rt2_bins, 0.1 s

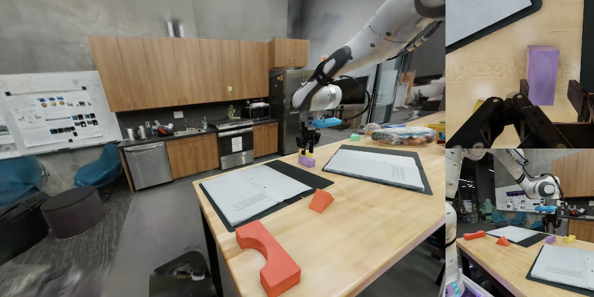R 540 -260 74, 0 0 -100, 25 97 0, 45. Camera 152 499 369, 81 -51 -30, -56 -82 -10

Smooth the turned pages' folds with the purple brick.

0 128 128 123 128 128 128 64
